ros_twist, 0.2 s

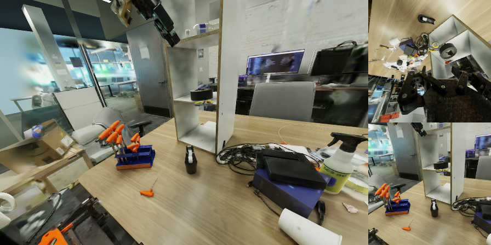R 620 27 570, 44 -35 -82, 68 73 5, 79. Camera 204 -281 487, 74 54 -41, 56 -83 -8

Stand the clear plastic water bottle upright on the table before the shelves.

twist: {linear: {x: 0.139, y: 0.134, z: 0.187}, angular: {x: 0.23, y: -0.79, z: -0.26}}
gripper: {position: 0.079}
